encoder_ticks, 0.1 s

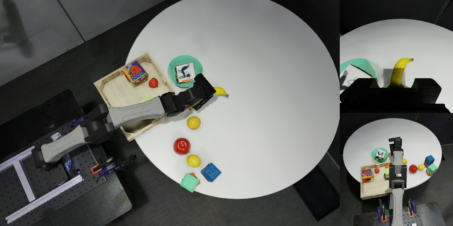R joints -8 154 131 -15 -13 -9, 666 -63 69, 78 12 -61, 14 -99 -2, 31. Camera 394 -290 1123, 11 21 -97, 87 -49 -1
1955,3804,3539,1874,1898,1944,31

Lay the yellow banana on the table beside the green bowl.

1954,3831,3536,1892,1885,1939,26
